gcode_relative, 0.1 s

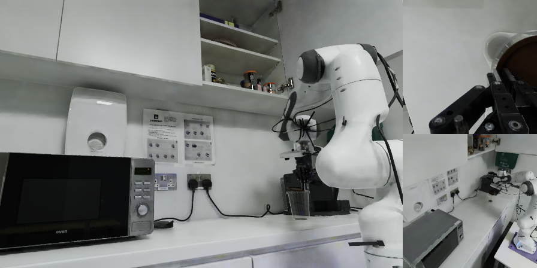R 495 -300 143, 14 0 -99, 99 0 14, 9. Camera -349 605 119, 88 -40 26, -40 -91 -4

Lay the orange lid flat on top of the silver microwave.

G91 G1 X-6.4 Y1.6 Z17.3 A-0.1 B2.3 C0.2 S0.0
